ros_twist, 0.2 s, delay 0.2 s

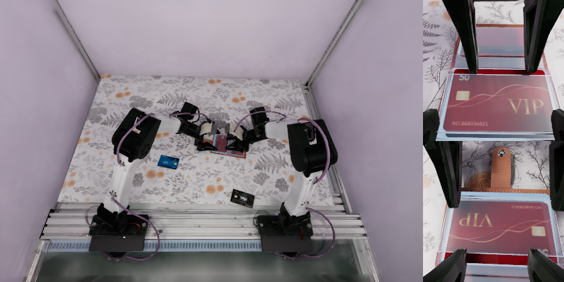R 347 -108 26, 9 71 -69, 99 -13 0, 48. L 363 -52 21, -14 -87 -46, -99 16 1, 87. Camera -110 4 850, 49 -4 -87, 0 -100 4

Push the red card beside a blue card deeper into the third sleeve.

right_twist: {linear: {x: 0.003, y: 0.003, z: 0.000}, angular: {x: 0.00, y: -0.01, z: 0.01}}
right_gripper: {position: 0.049}
left_twist: {linear: {x: 0.000, y: 0.000, z: 0.000}, angular: {x: 0.00, y: 0.00, z: 0.00}}
left_gripper: {position: 0.087}
